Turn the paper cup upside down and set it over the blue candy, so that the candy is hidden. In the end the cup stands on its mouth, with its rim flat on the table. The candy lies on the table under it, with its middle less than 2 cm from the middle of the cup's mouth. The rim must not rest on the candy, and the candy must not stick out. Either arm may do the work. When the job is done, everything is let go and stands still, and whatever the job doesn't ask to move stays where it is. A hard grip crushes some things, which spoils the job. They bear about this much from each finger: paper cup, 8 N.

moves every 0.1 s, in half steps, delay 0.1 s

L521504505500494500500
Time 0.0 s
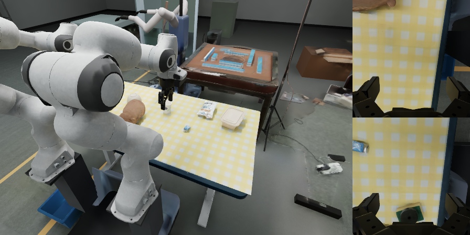C538 R487637447497600496462495408085e443547341 L369636494500600494466494406085e327547388

L541508513500488500500
L579516524500478500500
L611524534500470500500
L635534542501466502500
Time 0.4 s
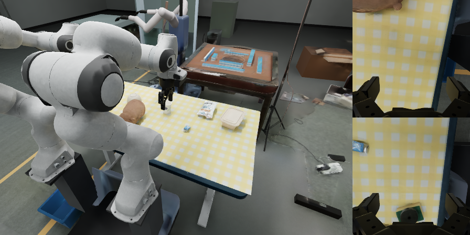C538 R487637447497600496462495408085e443547341 L375637495500600496472496404085e329546391

L648540548499462503500
L653542550496460501500
L655544551496460500500
L654544554496458500500
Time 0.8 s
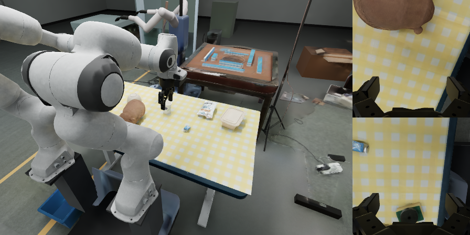C538 R487637447497600496462495408085e443547341 L395641501500600498490498401085e336542403

L654546554497458499500
L654546554497458499500
L654548554497460499500
L651550557498460501500
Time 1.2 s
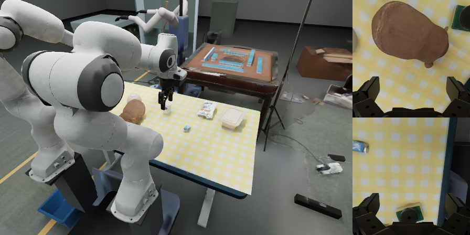C538 R487637447497600496462495408085e443547341 L416646507501600498511498401085e346540420

L649554558499462503500
L649558558499462503500
L652560559499462503500
L652564559499464503500
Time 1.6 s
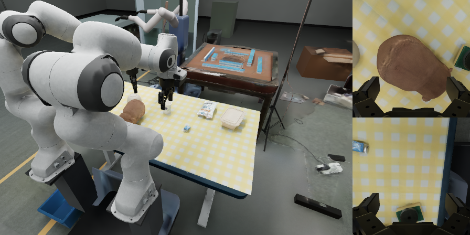C538 R487637447497600496462495408085e443547341 L437652513501600499530499405085e356543437

L652566559501464502500
L649572558501466502500
L647576556501466502500
L638582555499470503500
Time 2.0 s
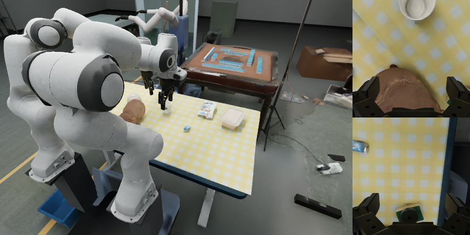C538 R487637447497600496462495408085e443547341 L458660519501600500546499411085e368552453

L629584555500474504500
L605580548500478504500
L587574545500484504500
L563562536500488504500
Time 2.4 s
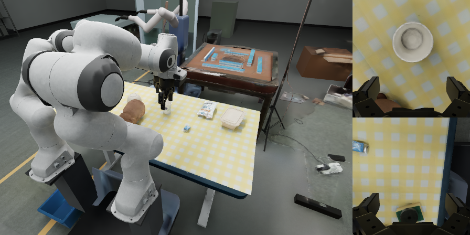C538 R487637447497600496462495408085e443547341 L476670524502600499556498417085e380565463

L545550530500492506500
L530536523502494506500
L520528518502496506500
L511518513
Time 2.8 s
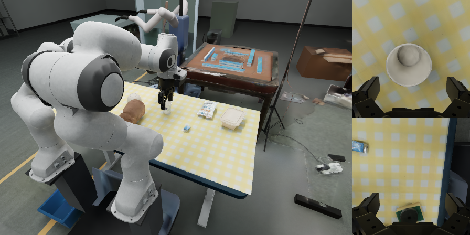C538 R487637447497600496462495408085e443547341 L483677527502600499559498420085e386573467

L504512511
L501508508
L499508509
L500508504
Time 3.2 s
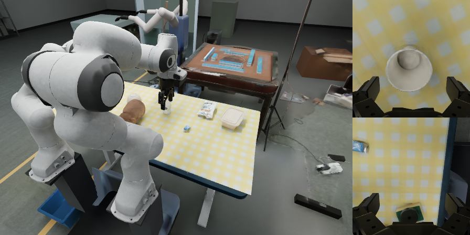C538 R487637447497600496462495408085e443547341 L484678528501600499560499420085e388575468

L501506502
L501504502
hold
hold
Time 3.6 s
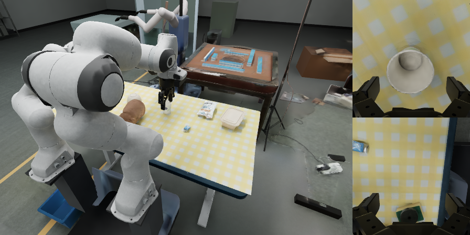C538 R487637447497600496462495408085e443547341 L484679529499600500560500420085e389576468

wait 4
L499512503
L498524507
L498536507
L500546506
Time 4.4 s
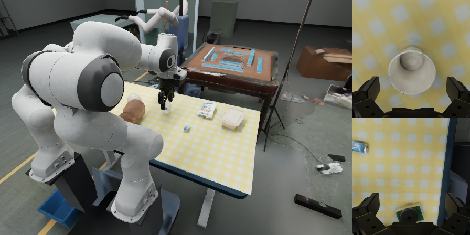C538 R487637447497600496462495408085e443547341 L483681529499600499561500420085e389577468

L506548504
L510550505
L513548506
L511546507
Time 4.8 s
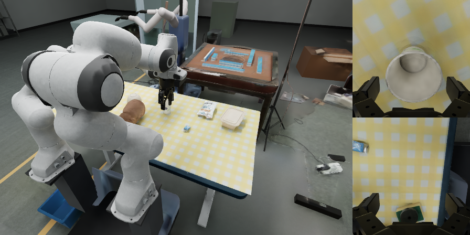C538 R487637447497600496462495408085e443547341 L482687529497600498561500420085e390580470

L511538507
L511532507
L511524507
L511520507
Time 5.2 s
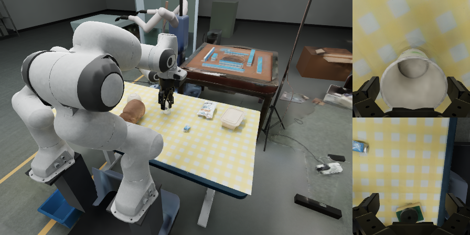C538 R487637447497600496462495408085e443547341 L482693529497600498560500420085e391582470

L511516507
L511514507
L511510507
L511508507
